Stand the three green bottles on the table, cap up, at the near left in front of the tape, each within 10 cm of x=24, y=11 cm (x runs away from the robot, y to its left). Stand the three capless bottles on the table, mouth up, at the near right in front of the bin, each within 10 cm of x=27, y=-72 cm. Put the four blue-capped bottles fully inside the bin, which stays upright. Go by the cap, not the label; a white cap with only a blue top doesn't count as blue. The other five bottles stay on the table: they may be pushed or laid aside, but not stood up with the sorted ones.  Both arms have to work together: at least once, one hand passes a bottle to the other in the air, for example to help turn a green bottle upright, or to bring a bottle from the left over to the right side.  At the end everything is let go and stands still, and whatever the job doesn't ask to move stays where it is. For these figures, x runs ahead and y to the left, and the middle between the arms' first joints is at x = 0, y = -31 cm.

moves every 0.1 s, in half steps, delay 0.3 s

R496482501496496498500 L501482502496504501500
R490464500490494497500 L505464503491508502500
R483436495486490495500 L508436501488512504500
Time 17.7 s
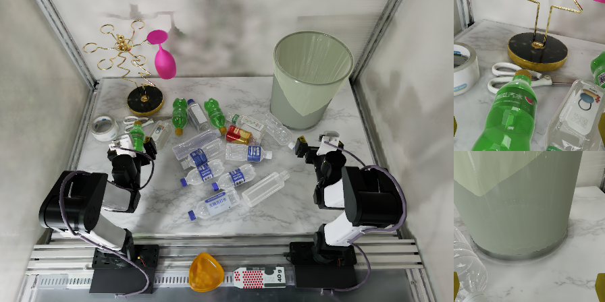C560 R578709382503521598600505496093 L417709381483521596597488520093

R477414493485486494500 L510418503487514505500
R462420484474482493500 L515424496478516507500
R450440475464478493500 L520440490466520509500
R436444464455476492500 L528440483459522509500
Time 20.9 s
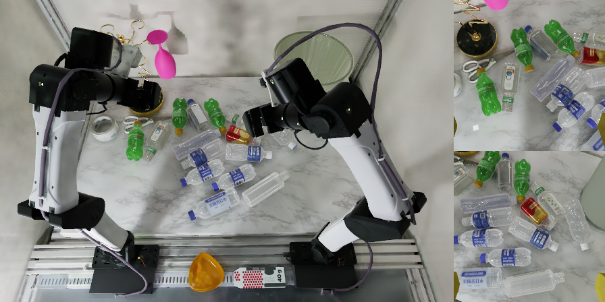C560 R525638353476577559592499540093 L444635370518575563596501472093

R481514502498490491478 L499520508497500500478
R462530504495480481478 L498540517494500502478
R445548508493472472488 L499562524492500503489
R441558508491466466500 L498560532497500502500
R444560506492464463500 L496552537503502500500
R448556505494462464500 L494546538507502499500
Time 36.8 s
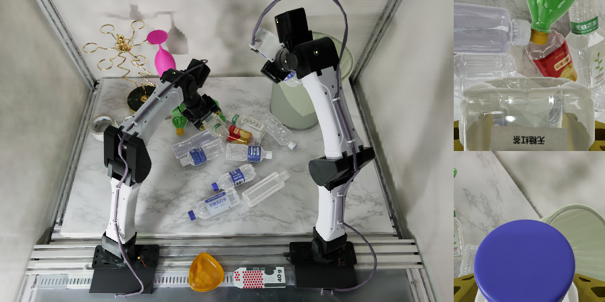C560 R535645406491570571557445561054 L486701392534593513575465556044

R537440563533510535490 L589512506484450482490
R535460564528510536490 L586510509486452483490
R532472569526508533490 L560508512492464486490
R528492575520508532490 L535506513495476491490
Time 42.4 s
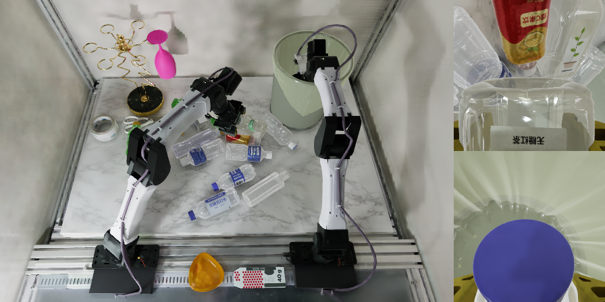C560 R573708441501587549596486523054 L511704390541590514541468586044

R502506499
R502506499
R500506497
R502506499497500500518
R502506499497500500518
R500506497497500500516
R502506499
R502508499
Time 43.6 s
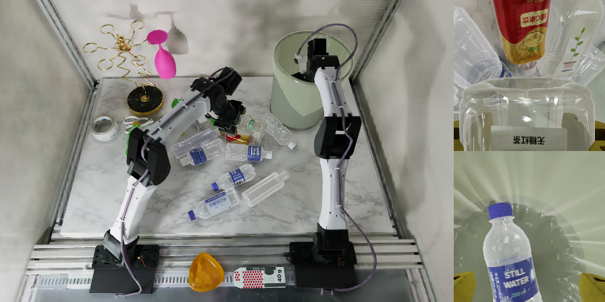C560 R573707441501587549596486523071 L511704390541590514541468586044

R499476506507500499500
R500456510513500500500
R500434513518500501500
R502408516524500501500
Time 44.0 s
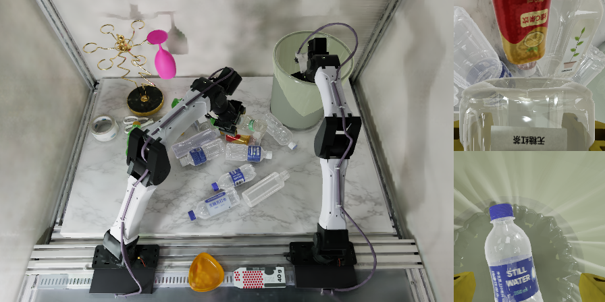C560 R573707441501587549596486523071 L511704390541590514541468586044

R504384518529502505500
R504358512535502508500
R507350502534504511500
R507342492535504513500
R508334491538504516500
R508332484536506517500
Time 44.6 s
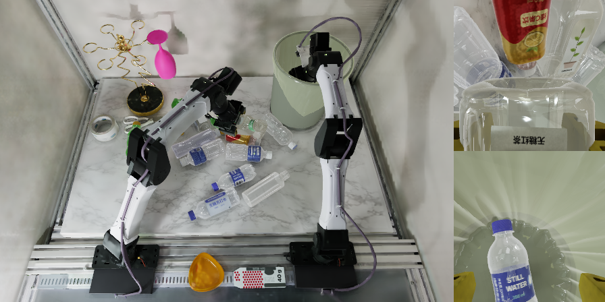C560 R573700444499583555596486523071 L511704390541590514541468586044

R508340478533506520500
R497352467530506519500
R483358452528506519500
R471372437522504516500
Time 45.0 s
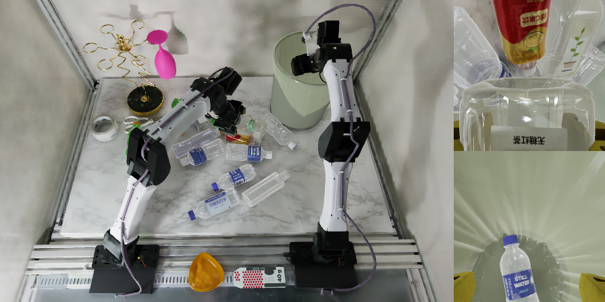C560 R571680442494575566597489521071 L511704390541590514541468586044

R462384438522504516500
R454404442521502514500
R446422444518500514500
R446432444520500512500
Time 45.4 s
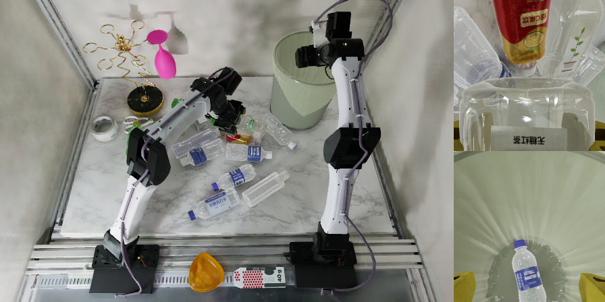C560 R570665434491570571598495517071 L511704390541590514541468586044

R452432441523502513500
R455434436527504515500
R458430437530504515500
R462436436531504517500
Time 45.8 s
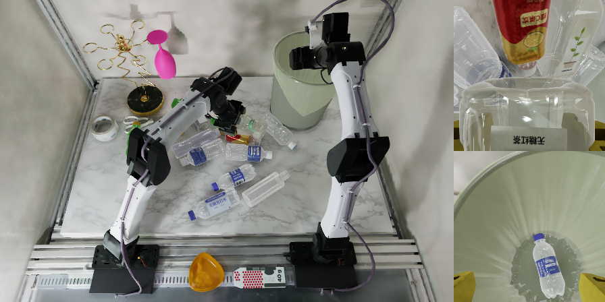C560 R561659424487569572598500518071 L511704390541590514541468586044

R465440439531504517500
R466454438532506518500
R466462438532506518500
R469472438530506519500
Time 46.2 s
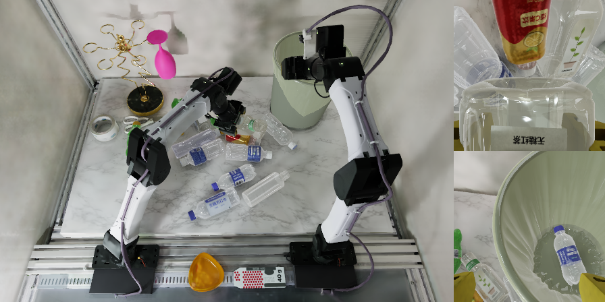C560 R554656413482565574598505520071 L511704390541590514541468586044

R473472440533506520500
R477478442534508521500
R479482440534508524500
R481484444534506524500
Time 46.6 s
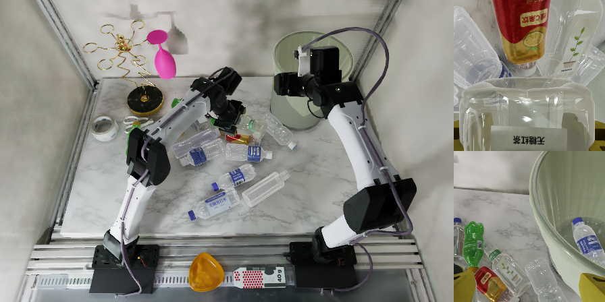C560 R546657398475559577597512522071 L511704390541590514541468586044

R482486445535506526500
R484490444535506526500
R484494444535506528500
R485494446533506530500
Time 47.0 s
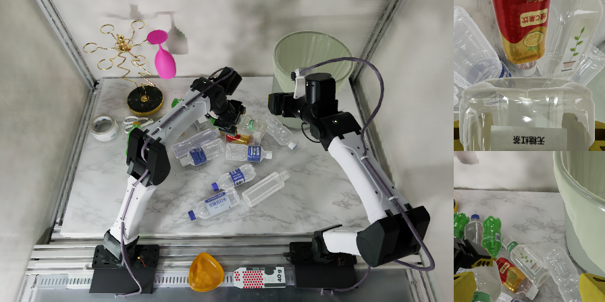C560 R541662386470552580595518524071 L511704390541590514541468586044

R488496449533506530500
R489500450535506531500
R489506450535508531500
R491514456533508532500
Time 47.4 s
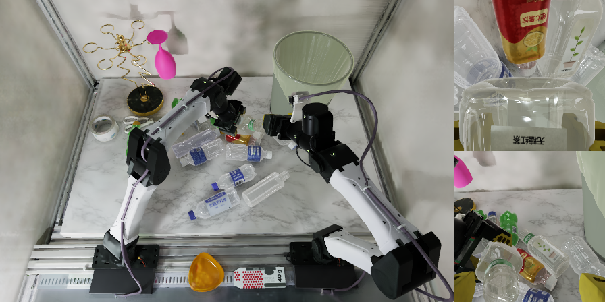C560 R537668374463543583593526528071 L511704390541590514541468586044

R492516463534508534500
R494520479533508535500
R490520490534508537500
R486496524532510534500
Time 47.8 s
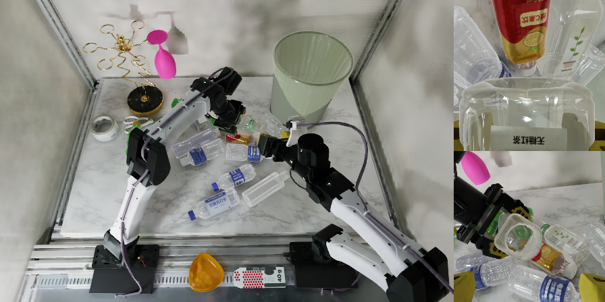C560 R532678364457533584589533532071 L511704390541590514541468586044

R483476549529510531500
R490452551528510526500
R496442547527508522500
R502422542529508521500
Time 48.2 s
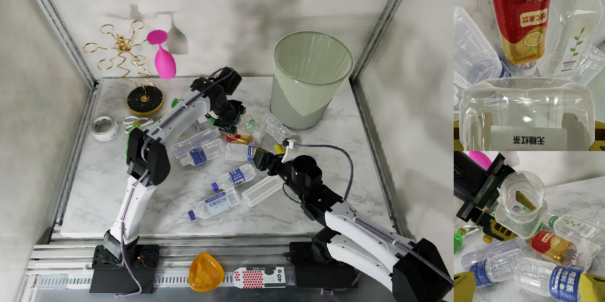C560 R529688362454524586585539535071 L511704390541590514541468586044

R502424544525508519500
R499430541520506515500
R502438529518504514500
R503448523517504512500
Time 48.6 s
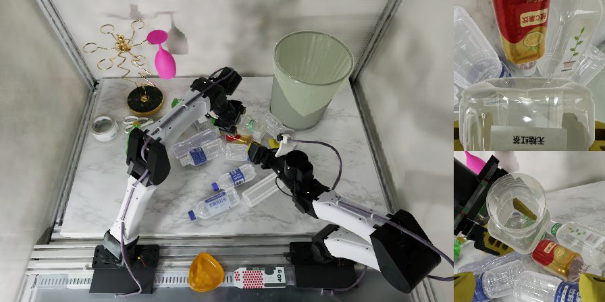C560 R526690368455521587585541534071 L511704390541590514541468586044

R503456520516502510500
R501458524516502510500
R501454524516502510500
R500450526517502512500
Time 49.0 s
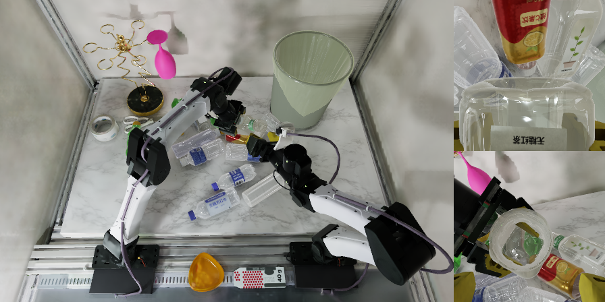C560 R525687372456518588585541534071 L511704390541590514541468586044

R500450523517502512500
R504452518517504512500
R507454512516504510500
R507454509516504510500
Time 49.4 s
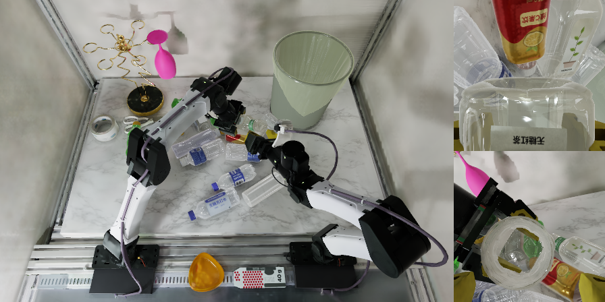C560 R524687375456519588584541534071 L511704390541590514541468586044

R507456509516504510500
R507456509516504510500
R507460509513504510500
R507468505511502507500
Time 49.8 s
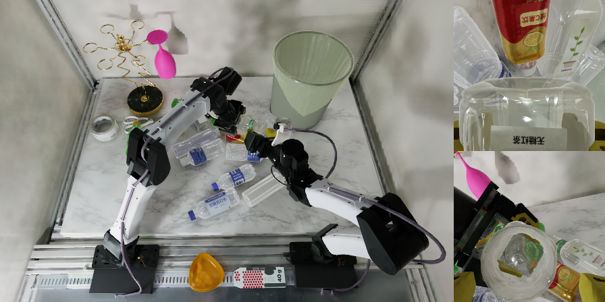C560 R524686376456518588584542534071 L511704390541590514541468586044

R504478502507502505500
R503488500
R502494499
hold
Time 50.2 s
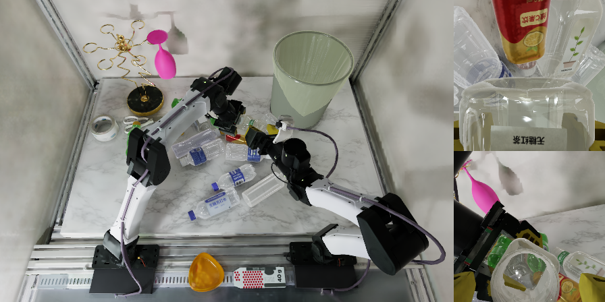C560 R524682377456512589583543535071 L511704390541590514541468586044

hold
hold
R500498497500500500460
R500498497500500500460
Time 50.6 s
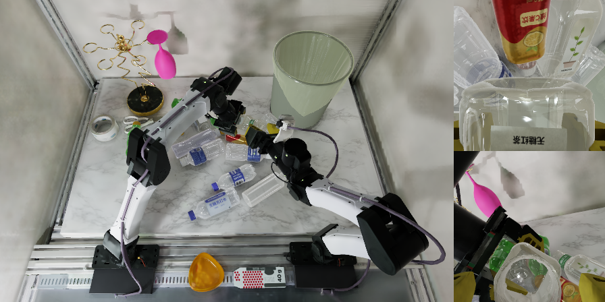C560 R524681377456511589583543536071 L511704390541590514541468586044

R500498497500500500460
R499500498500498500464
R499500498500498500466
R499500498500498500466
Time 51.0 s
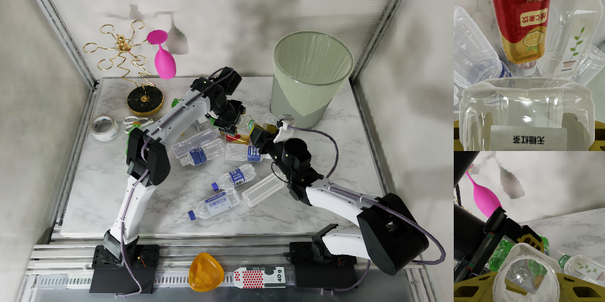C560 R524681377456511589583543535035 L511704390541590514541468586044

R502500499500500500466
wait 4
L500502500500500503540
L500502500500500503540
L500504500501500502536
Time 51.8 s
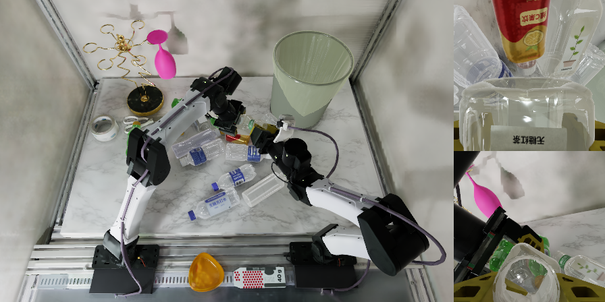C560 R524681377456511589583543536034 L511704390542590514541468586044

R498506501 L497512500500498503505
R498508501 L496514498
R498508501 L498514497
R498508501 L498514497
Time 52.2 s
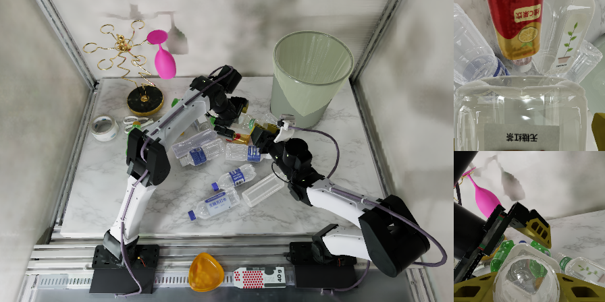C560 R525680377456510589583543536034 L511702390542589515540467585084

R498508501 L498512497
R498508501 L499508498
R498508501
R498508501 L488472501
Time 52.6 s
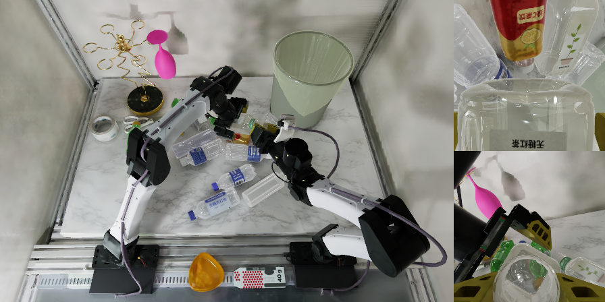C560 R525680377456510589583543536034 L511703390542590514541468586086

R498508501 L472446499
R498506501 L470442498
L463422496
L451412495503502498500
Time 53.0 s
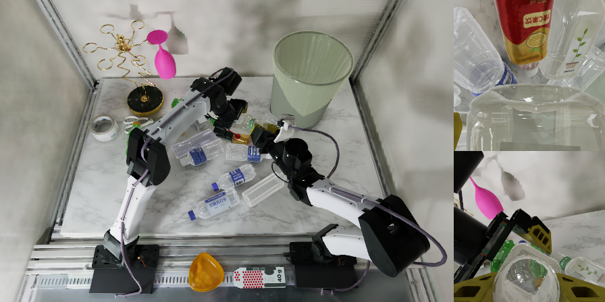C560 R525680377456510589583543536034 L510704389541590513541469586086

R521490501496500495490 L434418493503506500500
R542478502494500492490 L425430488500512503500
R566470504487502487490 L419452477498518507500
R573456499486500485490 L419464472498522507500
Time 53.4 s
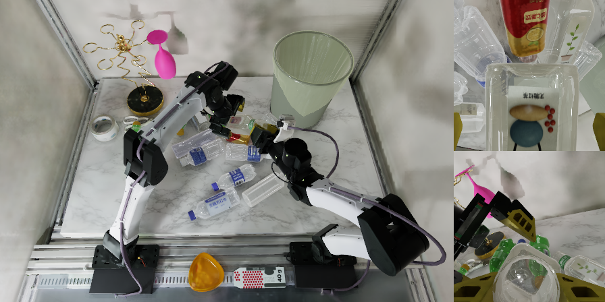C560 R525681377456511589583543535034 L506696389540590514541468586086

R572462494481498479490 L420478466496526508500
R571486487476496476490 L420490463495528509500
R570504483471494472490 L422500465493530508500
R571512477468492472490 L423508464493530508500
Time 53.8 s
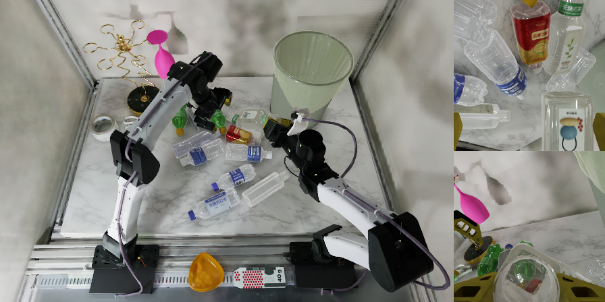C560 R536675380461515591586542530034 L494689388537592514546469583086

R570510473468492472490 L423510464493530508500
R569506468469492473490 L426508464495530507500
R568506464470492475490 L429506464495532507500
R569510461470492475490 L426508464495532507500
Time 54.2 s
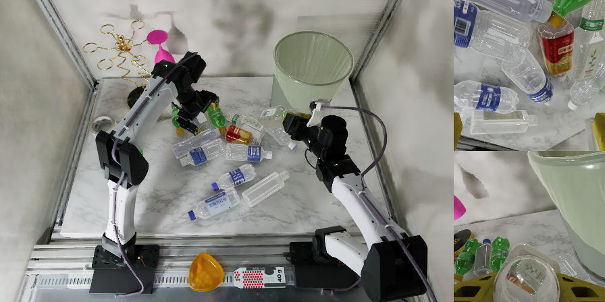C560 R549673381466526590590537523034 L483690385533594509556473579086

R569518461470492475490 L426510464496532508500
R566526464470490475490 L423512464496530508500
R566538464469490476490 L423512464496530508500
R563542463467490478490 L422512465497530510500
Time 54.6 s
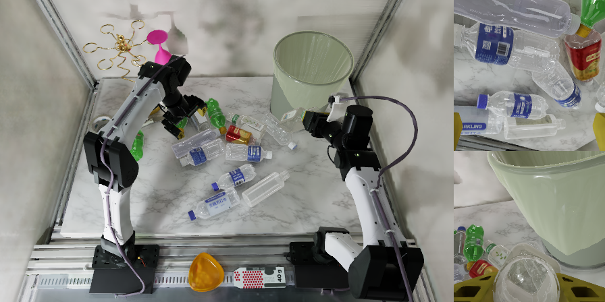C560 R566671380473542587595528516034 L471692381529596503567477570086

R562542462470490478490 L422514465496530511500
R560540463471488479490 L420516466496530511500
R559542462474488480490 L420516466496530511500
R559542462474488480490 L418518463494530512500
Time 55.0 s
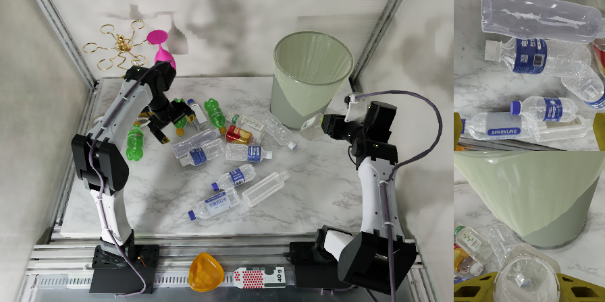C560 R578674377479553582597520511034 L461694377526596500575480563086

R556544461475488481490 L419518465495530514500
R556544464476488483490 L420516463496532511500
R553548464478488484490 L420518466496532511500
R550550466478488484490 L420518469496532511500
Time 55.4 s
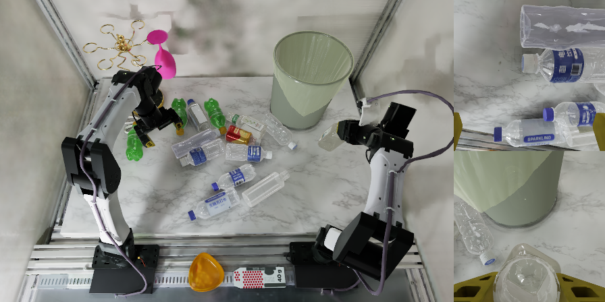C560 R592679374486564575599511509034 L450697374521598497583484554086

R539554469480488488490 L422522472496532511500
R532560473483490488490 L425524475496532511500
R513560477487490493490 L424528481496532511500
R500564480490492497490 L425532488497532510500
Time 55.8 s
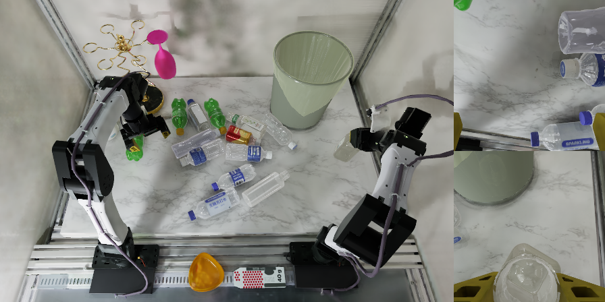C560 R605688370492573568600502509034 L436701369514599493590490542086

R493560485492494499490 L429538500499532508500
R496552488493496501490 L434544506499532508500
R497534490494498499490 L455534510499526506500
R495528491 L463540514497522502500
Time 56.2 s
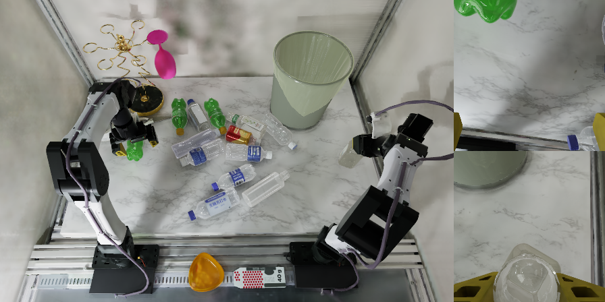C560 R608695369493575565599499512034 L425705366508599488595496530086

R494526489493498501490 L471546518494520502500
R493528488493498501490 L471554518491518502500
R492528486491498502490 L476552514488514501500
R490528485491498502490 L480546513490512500500
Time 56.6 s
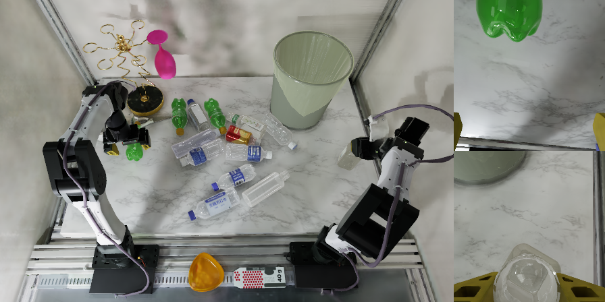C560 R608697369493575566599498512034 L419708367504599489598498519086

R490528485491498502490 L483540511493508501500
R490528485491498502490 L484536512493508501500
R490528485491498502490 L484536512493506501500
R490526485491498502490 L484538512492506499500
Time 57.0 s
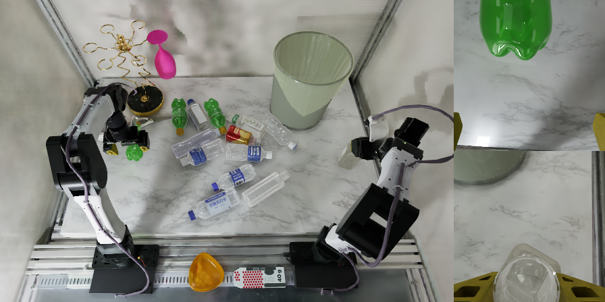C560 R609698369494575566599497512034 L416713369503599487599499512086

R490526485491498502490 L484536515492506499500
R490526485490498503490 L485530514494504499500
R490526485490498503490 L487524513
R492522486492498503490 L490516513
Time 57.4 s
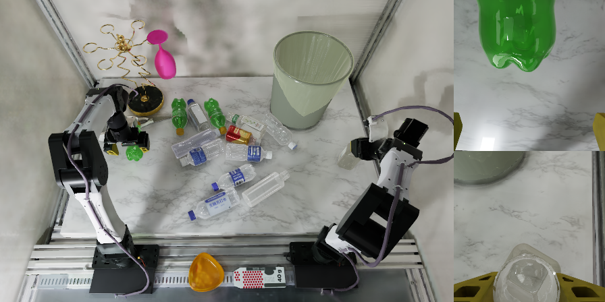C560 R609698369494575566599497512035 L416716370502599485600499509086

R492518486492498503490 L490516510
R493512491494500502490 L489514509
R495506494 L489516509
R495504494 L491512507
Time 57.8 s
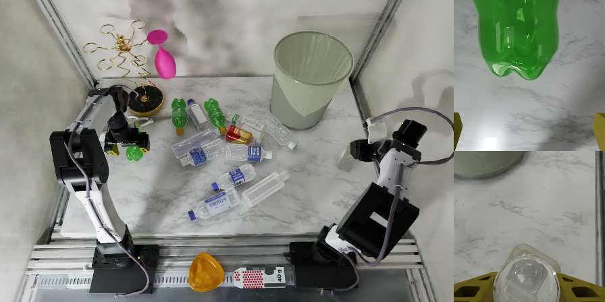C560 R608701368493576565599498513035 L415717370502599485600499508086

R496504495 L495508507
R498502497
hold
hold
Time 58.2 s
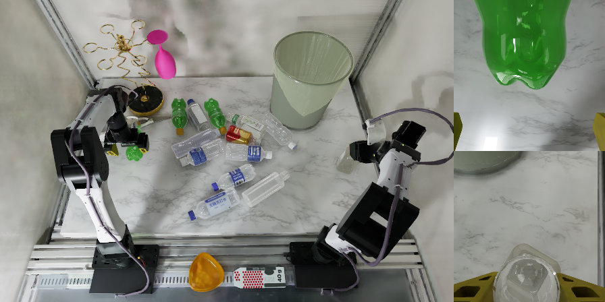C560 R608701368493577564599498513035 L414719371502599483600499508086

hold
hold
R500498500501500502540
R498498501501500502540
